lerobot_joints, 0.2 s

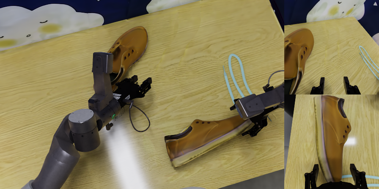R joints -68 77 52 -115 19 2 74, 245 -311 97, -5 48 -87, 100 7 -2, 70. L joints -22 23 47 -110 -75 42 29, 428 -77 106, 49 -69 -53, -52 -72 46, 41. Camera 104 12 1051, 29 -8 -95, -27 -96 0
{"right_j1.pos": -68.1, "right_j2.pos": 77.4, "right_j3.pos": 52.2, "right_j4.pos": -115.3, "right_j5.pos": 19.1, "right_j6.pos": 1.9, "right_j7.pos": 73.6, "right_grip.pos": 99, "left_j1.pos": -22.0, "left_j2.pos": 22.8, "left_j3.pos": 47.1, "left_j4.pos": -109.5, "left_j5.pos": -75.0, "left_j6.pos": 41.7, "left_j7.pos": 28.9, "left_grip.pos": 58}

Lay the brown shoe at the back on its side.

{"right_j1.pos": -66.3, "right_j2.pos": 72.3, "right_j3.pos": 58.0, "right_j4.pos": -116.2, "right_j5.pos": 22.1, "right_j6.pos": 5.3, "right_j7.pos": 78.8, "right_grip.pos": 100, "left_j1.pos": -24.0, "left_j2.pos": 22.7, "left_j3.pos": 47.6, "left_j4.pos": -110.4, "left_j5.pos": -73.3, "left_j6.pos": 43.9, "left_j7.pos": 33.5, "left_grip.pos": 59}
